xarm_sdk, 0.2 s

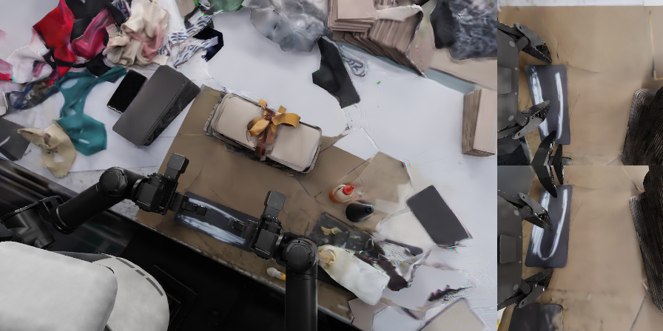R 296 -156 4, -2 25 -97, 20 -95 -25, 92. L 258 35 7, 8 -26 -96, 18 -95 27, 92. Camera 312 -164 1042, 16 11 -98, 53 -85 -1
right.set_servo_cartesian([296.1, -156.5, 3.9, -165.3, -1.9, 11.4])
right.set_gripper_position(850)
left.set_servo_cartesian([257.8, 35.2, 7.4, 164.3, -1.8, 11.2])
left.set_gripper_position(850)

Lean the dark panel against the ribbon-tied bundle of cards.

right.set_servo_cartesian([297.1, -157.4, 3.7, -165.3, -1.8, 11.3])
left.set_servo_cartesian([258.7, 37.3, 6.7, 164.0, -1.8, 12.0])
